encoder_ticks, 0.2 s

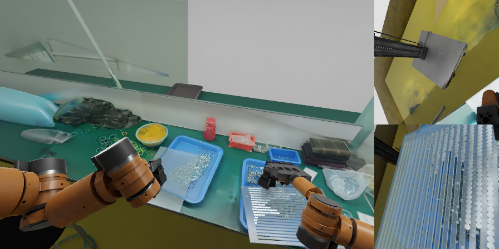R joints 102 -83 53 88 -43 -66 -97, 572 -355 835, -31 31 -90, -63 64 44, 2, tips -99 -92 127, -88 -99 134, -59 -107 128, -37 -91 42, -19 -109 34. L joints -131 -99 -47 93 36 -124 110, 489 150 924, -33 -37 -87, 27 84 -47, 46, tips -95 75 148, -101 122 151, -76 139 150, -37 91 42, -18 109 35. Torso joints 583. Base. Camera 93 2 1553, 81 0 -59, 0 -100 0
3213,1109,2652,3045,1557,1292,939,2,-99,-92,127,-88,-99,134,-59,-107,128,-37,-91,42,-19,-109,34,561,917,1513,3104,2460,641,3297,46,-95,75,148,-101,122,151,-76,139,150,-37,91,42,-18,109,35,583,0,0,2048

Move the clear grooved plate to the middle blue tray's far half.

3223,1113,2665,3028,1563,1312,960,0,-100,-91,127,-88,-99,135,-59,-107,128,-38,-91,42,-19,-109,34,561,917,1513,3104,2460,641,3297,46,-95,74,149,-100,121,151,-76,138,149,-37,91,42,-19,109,34,583,0,0,2048
